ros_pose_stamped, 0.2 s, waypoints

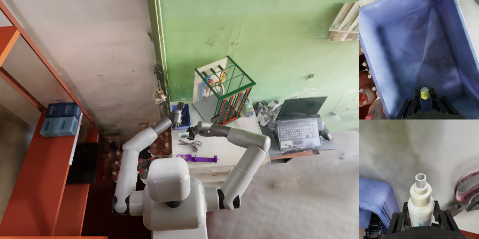R 476 -101 31, 25 35 -91, -96 -5 -28, 41. L 575 -40 23, 35 -9 -93, -24 -97 0, 16. Camera -133 -25 1241, 52 -1 -85, -5 -100 -1
right_pose: {position: {x: 0.4765, y: -0.1006, z: 0.0310}, orientation: {x: -0.726, y: 0.653, z: 0.025, w: 0.216}}
right_gripper: {position: 0.0405}
left_pose: {position: {x: 0.5748, y: -0.0395, z: 0.0233}, orientation: {x: 0.975, y: -0.119, z: 0.184, w: 0.024}}
left_gripper: {position: 0.0160}

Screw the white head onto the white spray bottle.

right_pose: {position: {x: 0.4731, y: -0.1047, z: 0.0442}, orientation: {x: -0.726, y: 0.652, z: 0.025, w: 0.218}}
right_gripper: {position: 0.0000}
left_pose: {position: {x: 0.5757, y: -0.0400, z: 0.0422}, orientation: {x: 0.975, y: -0.119, z: 0.188, w: 0.025}}
left_gripper: {position: 0.0000}
